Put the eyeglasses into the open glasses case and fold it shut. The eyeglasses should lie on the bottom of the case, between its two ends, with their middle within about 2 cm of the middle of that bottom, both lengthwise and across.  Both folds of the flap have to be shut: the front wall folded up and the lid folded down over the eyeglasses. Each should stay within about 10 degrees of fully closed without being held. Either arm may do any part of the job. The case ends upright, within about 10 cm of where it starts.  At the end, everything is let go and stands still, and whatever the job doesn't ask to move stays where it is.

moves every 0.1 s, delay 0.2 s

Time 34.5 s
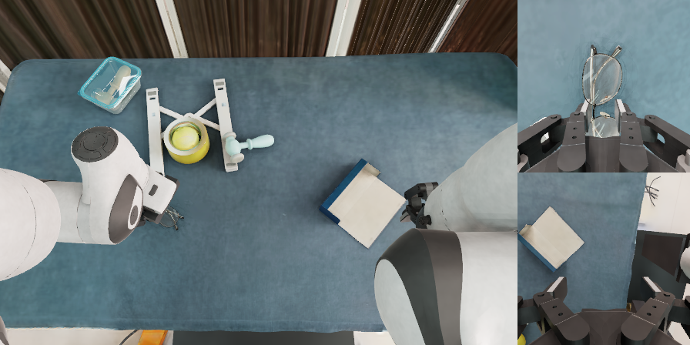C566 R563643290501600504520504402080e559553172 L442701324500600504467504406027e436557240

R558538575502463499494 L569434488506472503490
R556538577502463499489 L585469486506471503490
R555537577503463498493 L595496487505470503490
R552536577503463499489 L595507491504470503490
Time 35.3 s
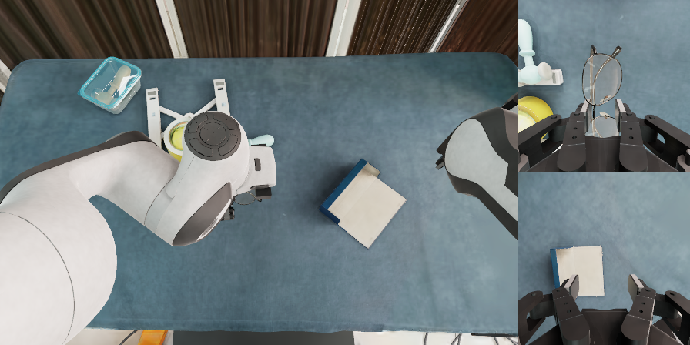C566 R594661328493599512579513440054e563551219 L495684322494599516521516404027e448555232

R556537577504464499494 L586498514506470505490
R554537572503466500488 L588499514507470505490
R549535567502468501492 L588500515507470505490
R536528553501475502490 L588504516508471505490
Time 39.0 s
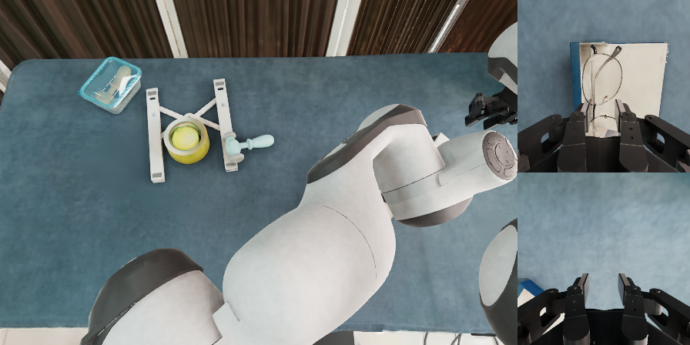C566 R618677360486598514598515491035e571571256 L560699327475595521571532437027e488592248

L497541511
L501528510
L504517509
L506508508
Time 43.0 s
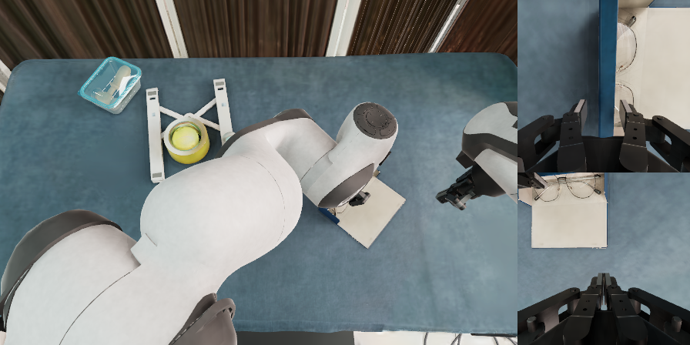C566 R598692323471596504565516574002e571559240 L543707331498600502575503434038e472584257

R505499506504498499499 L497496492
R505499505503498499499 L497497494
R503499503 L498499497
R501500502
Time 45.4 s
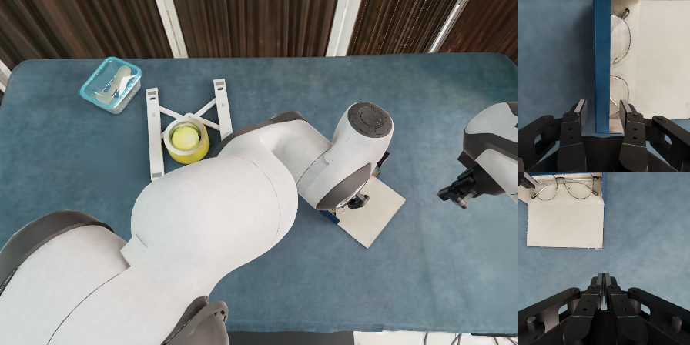C566 R600692325472596507563513577002e572559240 L543706328500600500575500433038e471583256

hold
hold
R493509496 L499499500500500501461
R485517493 L498500500500500501461
R477529489 L498500500500500501464
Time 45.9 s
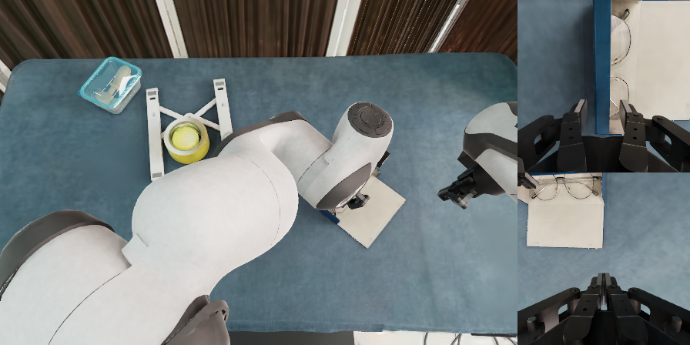C566 R599692325472596507563513576002e571559240 L543706328500600500575500434035e471583257

R471538486 L498500500500500501474
R473541488 L498497500498500498482
R476540490 L497493501495500496482
R484532495 L495491503490500490482
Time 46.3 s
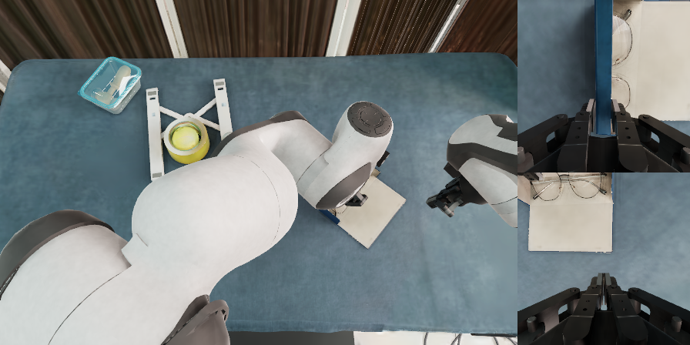C566 R593700321472596507564514575002e571560242 L543706329500600500575500434018e470583257

R490524499 L494488504486501485490
R492514504 L493488505484501482490
R492507508 L493490506484501481490
R489504512 L496493504487501485490
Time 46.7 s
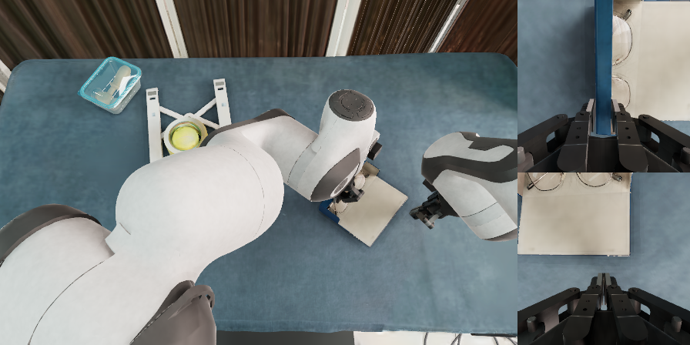C566 R589708319472596506564514575002e571562245 L541704330511599490575485435018e465583260

R486503516 L501496501490502489490
R485503518 L506497497495502495490
R485503519 L511497494500502500490
R487504517 L513496491505502505490
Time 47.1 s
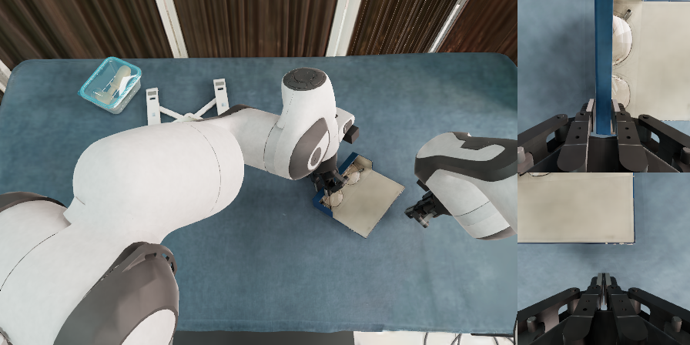C566 R585708321472596506563513577002e570562246 L538704332522595480572470438018e460584264

R490505515 L512496491509502510490
R493505512 L509496493513501514490
R495505511 L507496495515500516490
R496505510 L505495496515499514490
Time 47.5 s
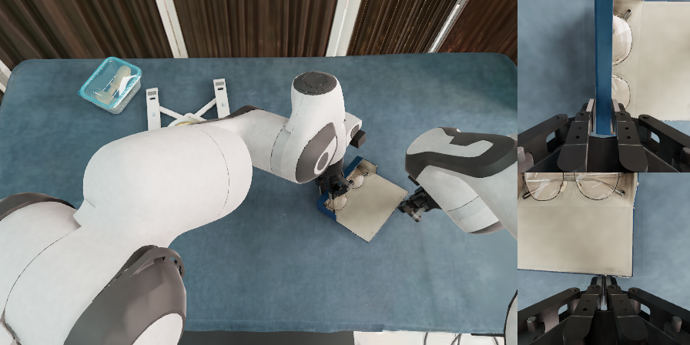C566 R582708323472596506562513577002e569563247 L541705330514598485573480435018e463584262

R496504509 L504495497514499513490
R496504509 L501497498511499509490
R495504508 L498499499508499506490
R496504508 L497500500506499503490
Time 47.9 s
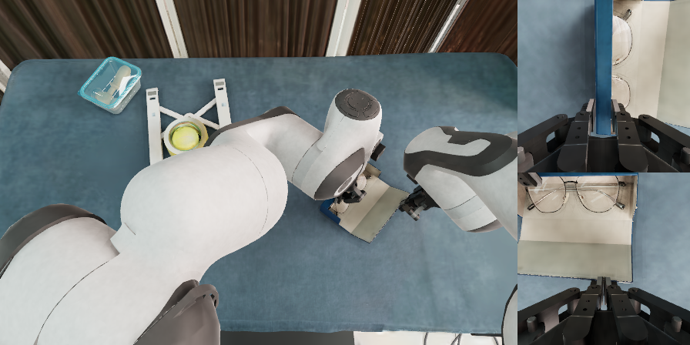C566 R582708324472596506562513577002e569563247 L544706328502600496574496433018e469584258

R496504508 L495501501504500502490
R497504507 L495501501504500501490
R498503505 L496501500503499501490
R499502503 L496501499503499501518
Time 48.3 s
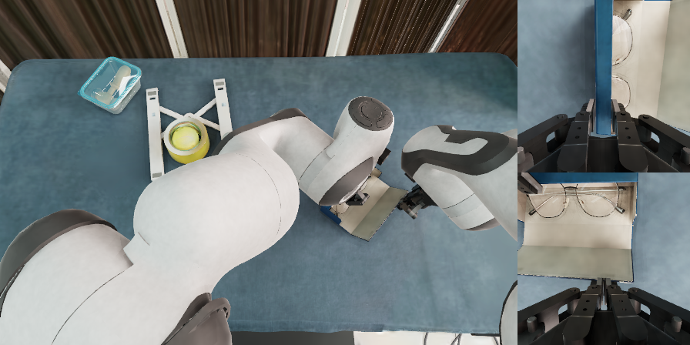C566 R581708325472596507563513577002e569564248 L543706329500600497574498433018e471584257

L497500499503499501518
L497500499503500501523
R501498499 L497500499503500501516
R500497499 L497482497502500500511
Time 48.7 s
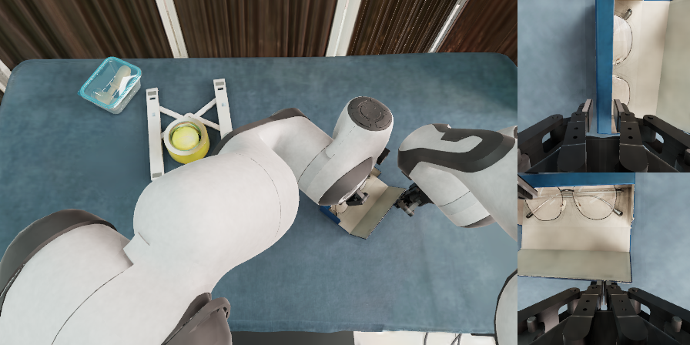C566 R581709326472596507563513576002e569564249 L543706329500600498575499433037e471583257

R500497499 L497463497
R499495500 L488450489501500500506
R498493501 L479443480
R495490503 L461446462
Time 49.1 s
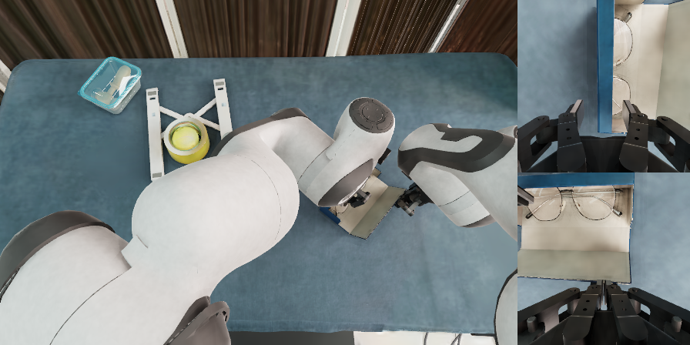C566 R581709327472596507563513576002e569564249 L543700330501600502574501433047e469578253

R493488503 L448451449497499502500
R491486504 L439456441497499501500
R489484504 L437458438497499500500
R487482506 L444463444
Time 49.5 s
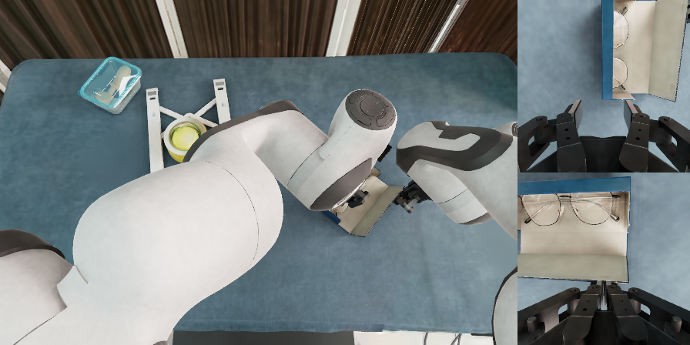C566 R579708329473596507564512576002e568564249 L532687320498600502575502434048e462566243

R485480507 L453468451
R482479508 L467476463
R480478509 L478483473499502498500
R478481509 L488490483499502498500
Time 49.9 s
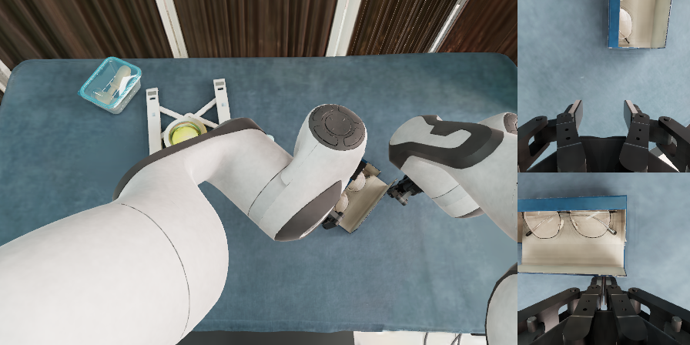C566 R576705333474596508564511576002e566564249 L519678308498600501576502435048e453556232

R477483510498499502499 L495495490499502498500
R477489510498499502499 L499497495499502498500
R478493509498499502499 L501498497499502497500
R480498508497499502499 L501497498499502497500
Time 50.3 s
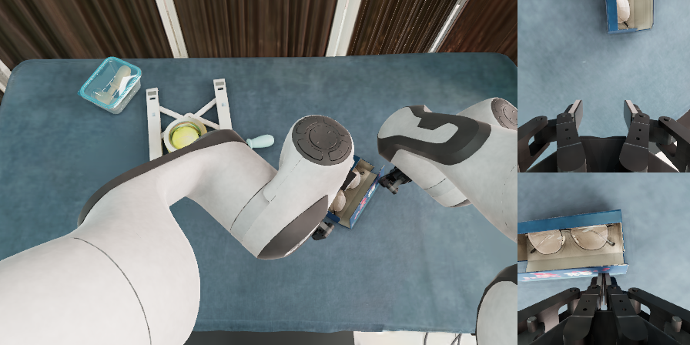C566 R570701338474596509564510576002e564564249 L517677305497600501576503435048e451554228

R483502508497499502499 L501497498498502498500
R487505507497499502499 L500497498
R490506505497498501499 L500497498
R494504502497498501499 L500498498
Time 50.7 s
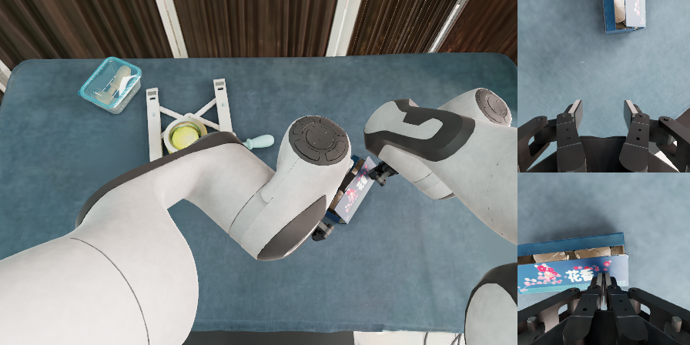C566 R565701341473596510565511576002e563564250 L517677305499600501575501434048e450554228

R497502500497499501499 L500498498
R503484498497499501516 L499499498
R507466497498499501516
R518454502498498501529
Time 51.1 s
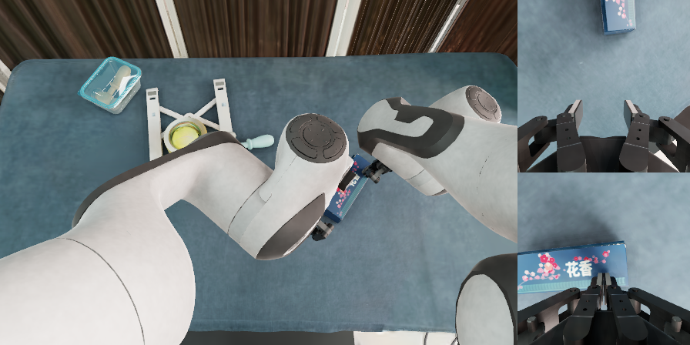C566 R563702343473596509564511576008e563565251 L518676305500600500575500434048e450554227

R529446506498499501519
R542447515498499501525
R551453521497499502519
R549463522497499502516
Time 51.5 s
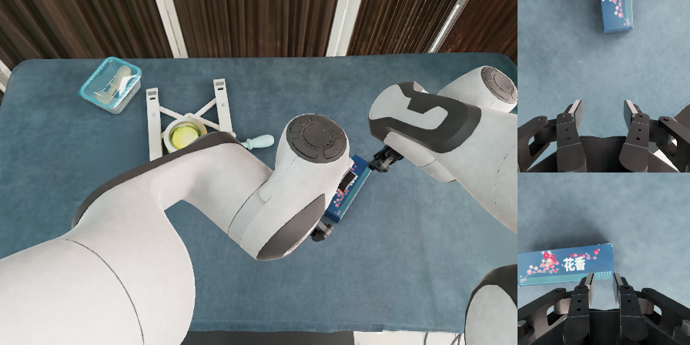C566 R571689349473596510564510576037e565564249 L517676304499600500575500434048e450553227

R544472521497499502507
R531484516497498501508
R521492511496498501500
R511498504496497501500
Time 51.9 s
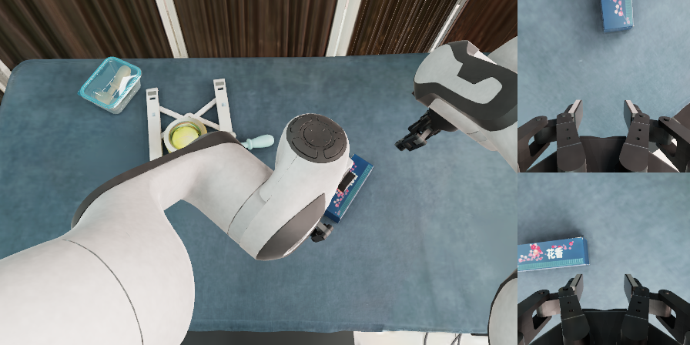C566 R583679356473596510565510575050e568564249 L517676304499600500575500434048e450553227

R506500500496498501500
R504500496497498501500
R504499495497498501500
R504498494497498501500
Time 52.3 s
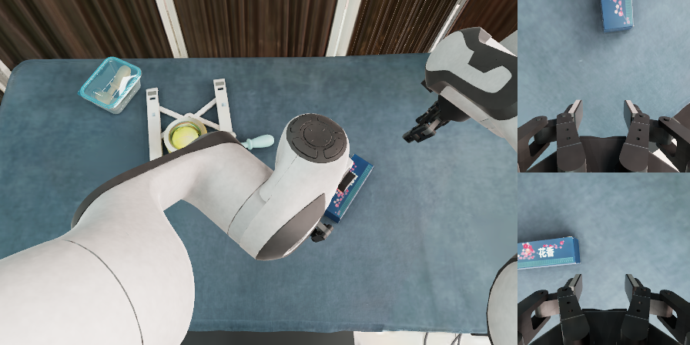C566 R584680358473596510565511576051e569566251 L517676304499600500575500434048e450553227

R504497494497498501500
R504497495
R503498496
R502500498
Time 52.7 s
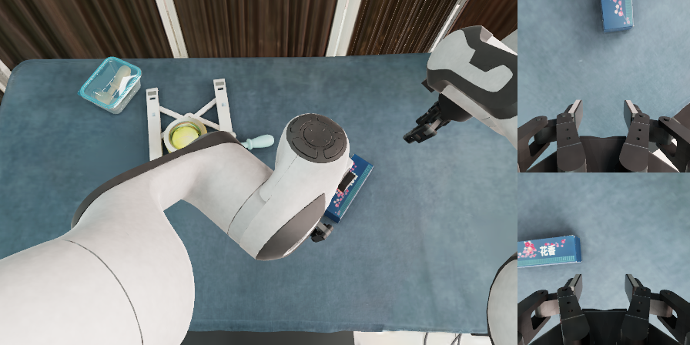C566 R585679357472596507564513576051e569566251 L517676304499600500575500434048e450553227

hold
hold
hold
hold
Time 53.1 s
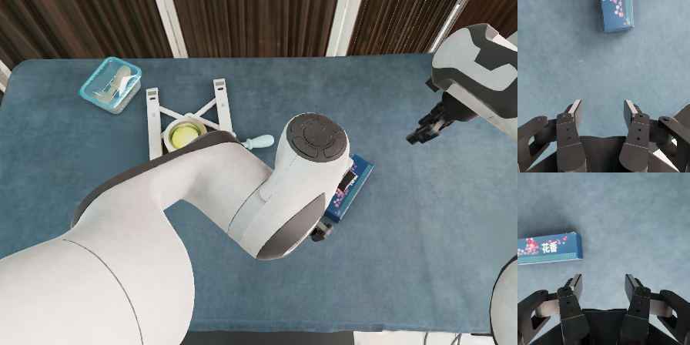C566 R586679356472596506563513576051e569566251 L517676304499600500575500434048e450553227

hold
hold
hold
hold
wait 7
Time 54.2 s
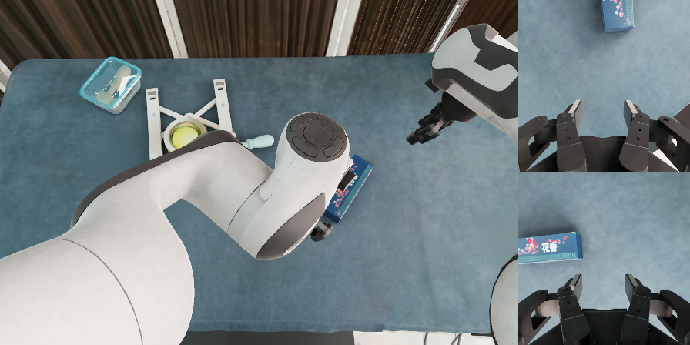C566 R586679356472596506563513576051e569566251 L517676304499600500575500434048e450553227

hold
hold
hold
hold
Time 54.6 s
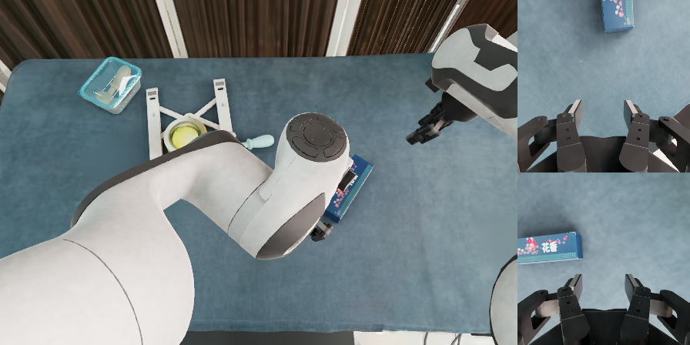C566 R586679356472596506563513576051e569566251 L517676304499600500575500434048e450553227

done
